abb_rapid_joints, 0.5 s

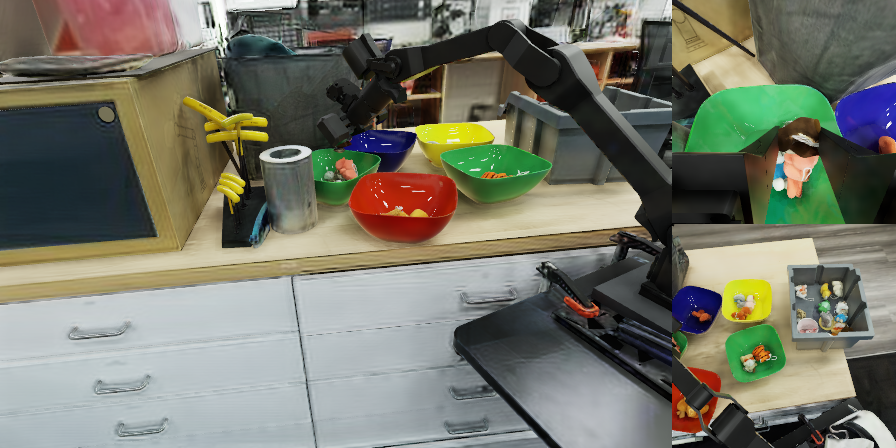R joints 22 138 123 -28 0 -5, 599 238 137, 68 28 -68, 43 -90 6, 30. Camera -187 581 387, 81 -33 -48, -41 -91 -6
MoveAbsJ [21.5,138.1,123.5,-28.2,-0.5,-5.2], vmax, fine, tool0;
g_MoveTo 30.2;

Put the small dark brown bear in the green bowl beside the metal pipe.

MoveAbsJ [22.8,145.7,125.5,-23.8,0.0,-4.4], vmax, fine, tool0;
g_MoveTo 25.9;
